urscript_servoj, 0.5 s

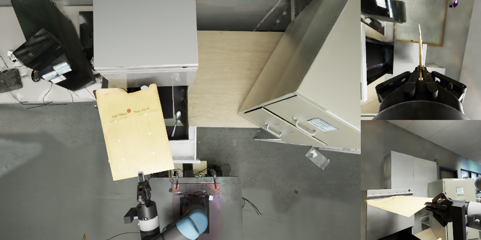R joints -147 -120 100 16 114 -278, 312 237 605, 99 15 5, -7 10 99, 5. Camera 473 91 1502, 6 0 -100, -1 -100 0
servoj([-2.5711, -2.0877, 1.7478, 0.2816, 1.9916, -4.8482])
rq_move(239)

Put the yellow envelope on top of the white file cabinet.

servoj([-2.4345, -1.7755, 1.0752, 0.8406, 2.2957, -4.6882])
rq_move(255)
